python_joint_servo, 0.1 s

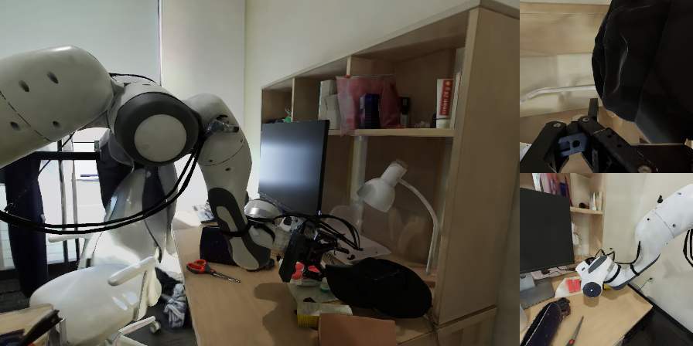R joints -10 60 23 -86 -131 120 49, 828 -20 98, 77 -57 -29, -24 16 -96, 72. Camera 229 -493 460, 54 83 -14, 84 -54 2
arm.servo_j([-0.174, 1.041, 0.399, -1.496, -2.284, 2.094, 0.857])
arm.gripper.move(0.072)

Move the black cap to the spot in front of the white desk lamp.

arm.servo_j([-0.178, 1.018, 0.426, -1.556, -2.252, 2.101, 0.863])
arm.gripper.move(0.080)
